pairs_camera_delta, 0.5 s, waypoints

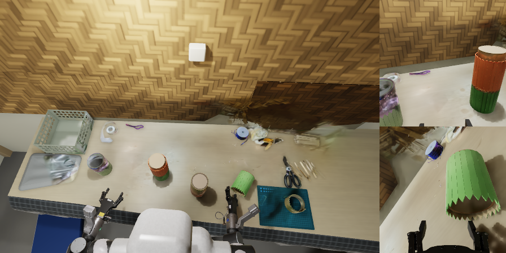R 234 369 1148, 12 -59 79, 57 70 43, 70. L -387 340 1055, 27 -66 70, 96 26 -13, 70. Camera 1259, 2 -48 -88

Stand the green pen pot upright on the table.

R: position x=+12 y=-15 z=+11 grip=-25
